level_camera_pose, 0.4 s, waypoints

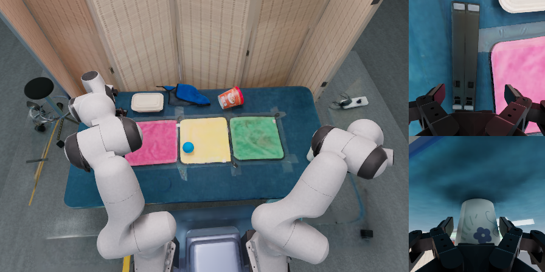R 603 1194 581, -69 64 35, -45 0 -89, 67. L -478 1102 745, 0 100 0, 100 0 -7, 85. Camera 1228, 0 86 50, 100 0 0
R651799395431564535455500411067 L380776436500600500600500493085

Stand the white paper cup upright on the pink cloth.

R650784395431564535455500411067
